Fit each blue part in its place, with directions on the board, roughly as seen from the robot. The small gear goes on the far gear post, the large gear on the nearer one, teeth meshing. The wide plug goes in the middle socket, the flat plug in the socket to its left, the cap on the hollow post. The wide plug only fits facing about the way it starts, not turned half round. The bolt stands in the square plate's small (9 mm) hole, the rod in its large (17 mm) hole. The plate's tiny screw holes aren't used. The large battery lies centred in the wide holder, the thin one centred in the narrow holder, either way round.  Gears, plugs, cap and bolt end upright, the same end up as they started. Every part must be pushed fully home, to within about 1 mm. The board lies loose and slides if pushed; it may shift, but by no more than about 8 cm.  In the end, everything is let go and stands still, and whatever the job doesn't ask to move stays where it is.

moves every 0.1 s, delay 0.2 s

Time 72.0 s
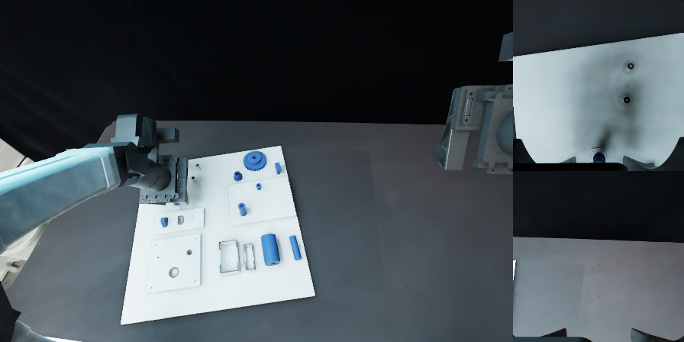C555 R570584309508567574599499490073 L439634322501592539600500499051

L512449509504501501500
L519450509504502501500
L527458512503505501500
L532468514502506501500
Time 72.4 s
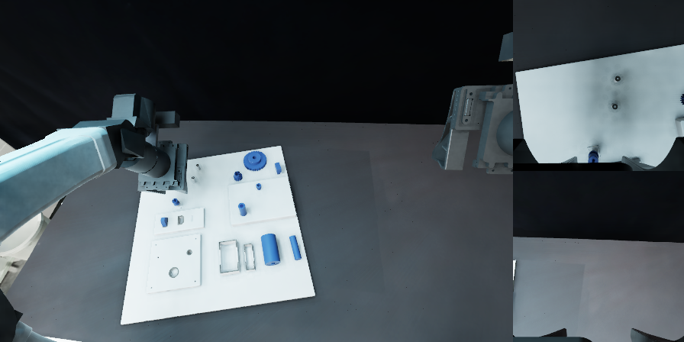C555 R570584309508567574599499490073 L443624326503592540600500494051

L523481509501503501500
L523492509499503501500
L524494510498504501500
L519491511
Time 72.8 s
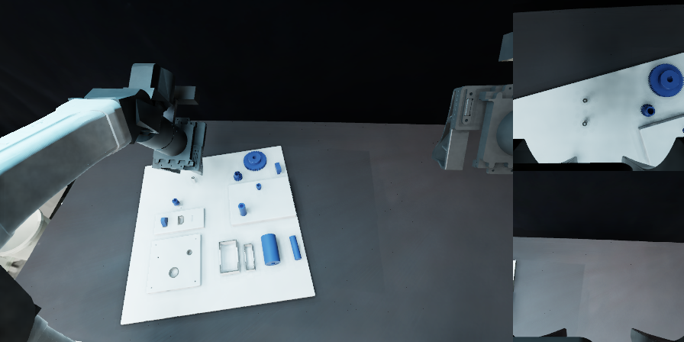C555 R570584309508567574599499490073 L454618331507591541599500484051

L523488514502504501500
L525487514502505500500
L530488518502506500500
L533489518502507500500
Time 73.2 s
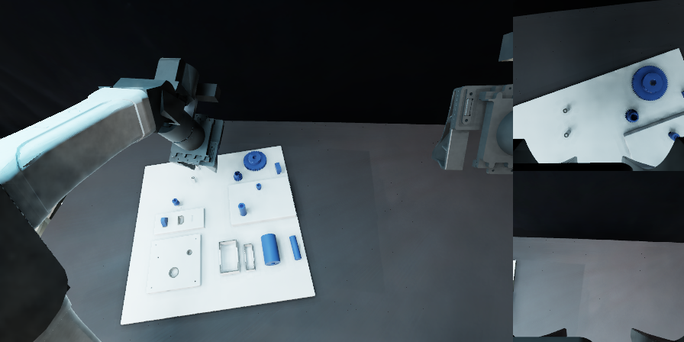C555 R570584309508567574599499490073 L462619336509592538597500477051

L531490516501508500500
L529490515501508500500
L526493514501507501500
L526497513501507501500
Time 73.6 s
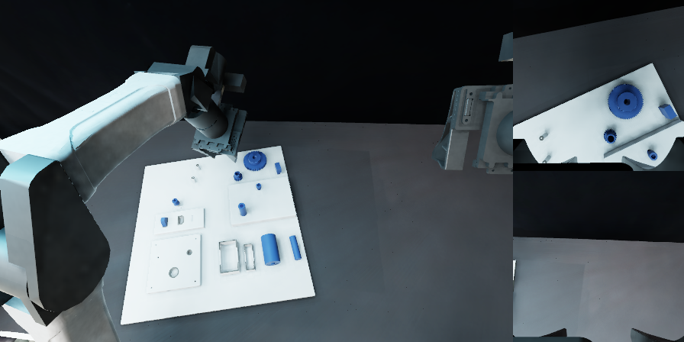C555 R570584309508567574599499490073 L474619342513592538595499468051

L523505511501505501500
L518508509
L513509507
L509502509503499499500
